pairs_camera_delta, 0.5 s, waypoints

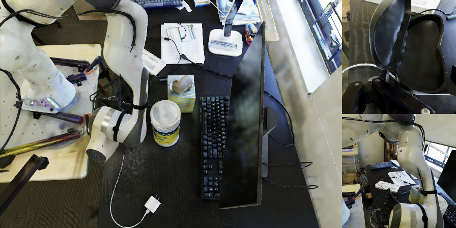R -176 -50 991, 20 -55 81, 97 20 -10, 88. Camera 880, 0 -45 -89

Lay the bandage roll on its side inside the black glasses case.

position x=-6 y=+23 z=-68 rotation rx=-15.4 ry=-3.3 rz=+8.0
